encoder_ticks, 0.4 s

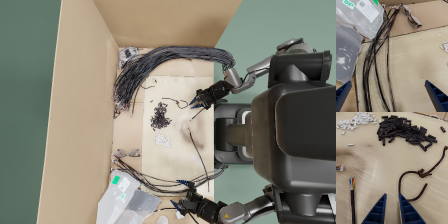R joints 29 -34 23 -116 155 -15 76, 254 -157 36, 68 39 -62, 49 -87 0, 17. L joints 20 11 21 -122 -123 -56 -46, 347 304 130, 79 -24 -57, -28 -96 1, 101. Camera 405 -11 1096, -1 -10 -100, -100 -2 1
2382,1662,2307,731,3811,1872,2908,17,2278,2174,2286,665,644,1416,1522,101

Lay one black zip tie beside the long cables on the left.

2372,1677,2301,747,3811,1872,2913,17,2278,2174,2286,665,644,1416,1522,101
